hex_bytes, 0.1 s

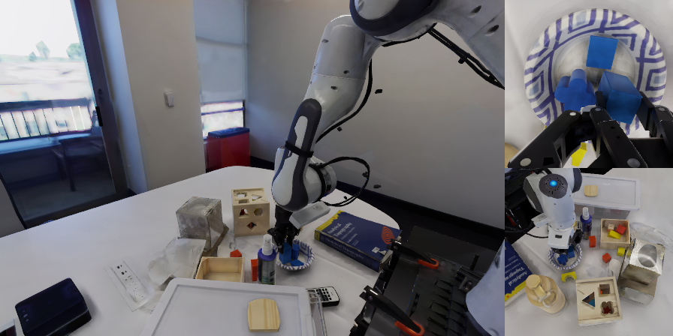R 102 527 651, 0 100 -1, -80 -1 -61, 35. Camera 590, 0 36 93, 100 1 0

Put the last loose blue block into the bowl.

800800805800800800FFF
